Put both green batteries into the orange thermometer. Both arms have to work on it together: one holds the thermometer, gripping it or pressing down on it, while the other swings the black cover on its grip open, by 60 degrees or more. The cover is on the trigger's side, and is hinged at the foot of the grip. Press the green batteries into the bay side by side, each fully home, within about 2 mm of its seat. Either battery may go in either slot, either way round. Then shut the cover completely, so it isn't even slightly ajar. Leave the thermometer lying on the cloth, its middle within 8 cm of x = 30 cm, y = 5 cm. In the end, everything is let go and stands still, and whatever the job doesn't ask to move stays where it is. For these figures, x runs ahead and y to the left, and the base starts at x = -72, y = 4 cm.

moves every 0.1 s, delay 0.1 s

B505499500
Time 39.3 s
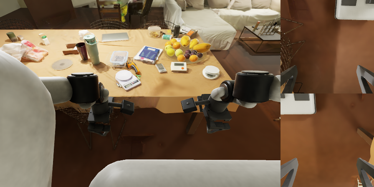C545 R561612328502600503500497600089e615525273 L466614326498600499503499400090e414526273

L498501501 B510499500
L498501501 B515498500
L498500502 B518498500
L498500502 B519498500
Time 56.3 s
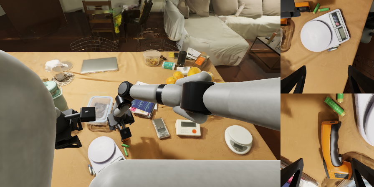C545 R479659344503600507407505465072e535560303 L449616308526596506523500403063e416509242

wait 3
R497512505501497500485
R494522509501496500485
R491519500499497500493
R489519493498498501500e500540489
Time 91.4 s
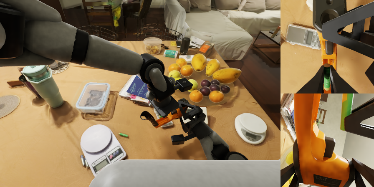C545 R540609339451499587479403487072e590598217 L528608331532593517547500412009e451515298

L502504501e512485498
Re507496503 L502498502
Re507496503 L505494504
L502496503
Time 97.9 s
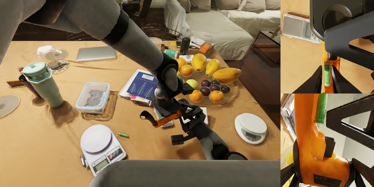C545 R540609339451499587479403487072e592597218 L527613331518598511548501412015e473502297

L499506499e508498500
hold
L501498501500500500486
L501498500500500500486
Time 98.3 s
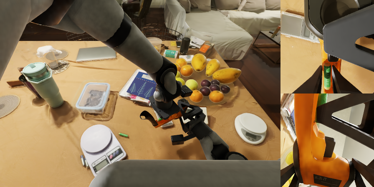C545 R540609339451499587479403487072e592597218 L526615331517598510548501412012e474502298

L500499499500500500492
L500499500500500500492
L500499500500500500492
L500498499502500495492
L500498499505500489492
L498499500506500489492
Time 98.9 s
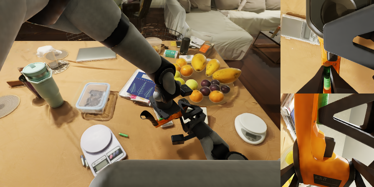C545 R541609339451499587479403487072e592597218 L528614331523597512548500412009e473502297

L493502500505500492492
L495503498503500495492
L495504496
L496503497
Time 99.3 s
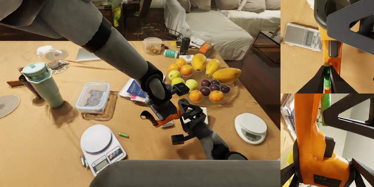C545 R541609339451499587479403487072e592597218 L527614332533593519548500412009e467502296

L494503496
L494503496
L494502496500500502492
L493502496
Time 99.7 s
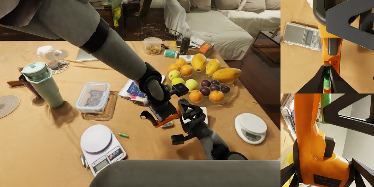C545 R541609339451499587479403487072e592597218 L527614331533592519548500412009e466502296

L493503496
L493503496
L494503496
L494503497
L494503497
L494503497
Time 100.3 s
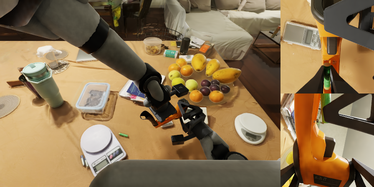C545 R540609339451499587479403487072e592597218 L526614331533592519548501412009e466502296

L495502498
L497501499
L497501499
R501498501 L498501499
R501498501 L498500500
R501498501
R501498501
L499502500496500505492
L499504500494500510492
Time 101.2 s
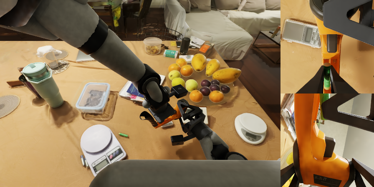C545 R540609339450500587479403488072e592597218 L525615330531593518548501412009e466502296

R502498501 L499504501493500512492
R502498501 L500504499493500512492
R502497501 L499502500496499508492
R502498501 L500500499498500503492
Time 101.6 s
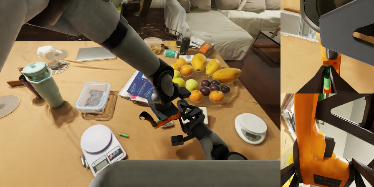C545 R540609339450500587479403488072e592597218 L525616330518598510547500412009e473503298

R502498501
R502498501
R502498501
R502498501
R502498501
R502498501
R502498501 L502499501
R502498501 L504499502
R502498501 L504499502
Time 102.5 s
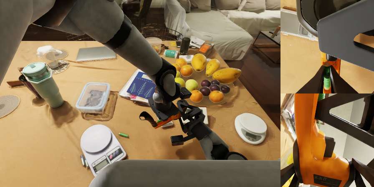C545 R540609339450500587479403488072e592597218 L525616330516598509547500412009e475503298

R502498501 L504499502
R501498501 L503499501500499499514
R500498501 L503499501500499499509
R500498501 L503498501500499499506
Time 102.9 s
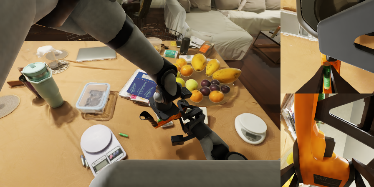C545 R540609339451500587479403488072e592597218 L526617330515598509547501412015e475503298

L505498501
L505497501
R499501499 L503498501
L504495500
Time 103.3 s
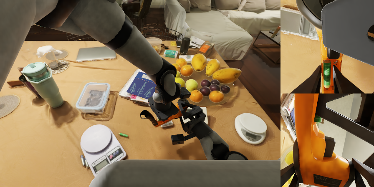C545 R540608340451499587479403487072e592597218 L525617330515598509548501412017e475503298

L505491501
L503488501e506489494
L504485502e507486492
L502489502
